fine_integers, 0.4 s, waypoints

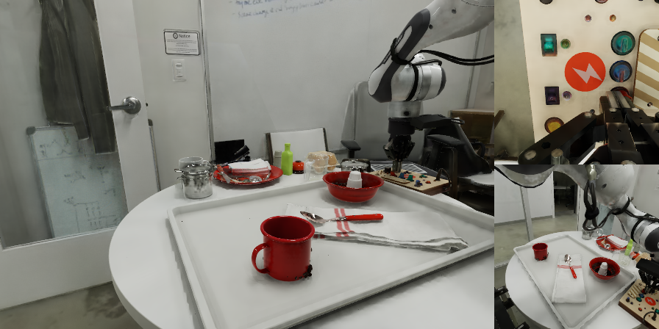R 655 -347 54, 0 0 -100, 3 100 0, 0. Camera 129 483 311, 85 -46 -26, -48 -88 -3
65545,-34745,5416,457,31406,10,0

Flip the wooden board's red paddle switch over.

65531,-35622,9651,440,31446,2,4037
